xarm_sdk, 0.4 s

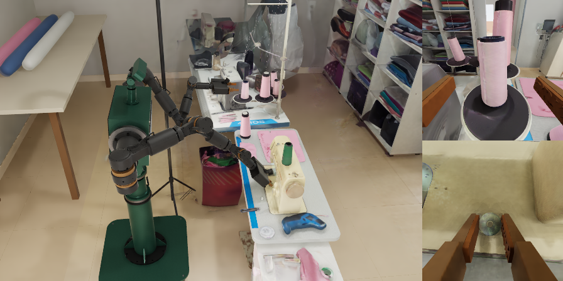R 685 -93 33, 65 1 -76, 1 -100 0, 19. L 602 582 247, 99 4 -10, 4 -100 0, 72. Camera 238 -1540 1310, 8 82 -56, 100 -10 0
right.set_servo_cartesian([685.1, -92.5, 32.5, -179.9, -40.3, 0.8])
right.set_gripper_position(225)
left.set_servo_cartesian([602.0, 582.0, 247.1, 178.8, -84.1, 3.4])
left.set_gripper_position(850)

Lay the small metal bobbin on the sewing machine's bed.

right.set_servo_cartesian([690.1, -93.6, 28.8, -179.9, -40.3, 0.2])
right.set_gripper_position(69)
left.set_servo_cartesian([601.9, 582.1, 247.1, 178.1, -84.1, 4.2])
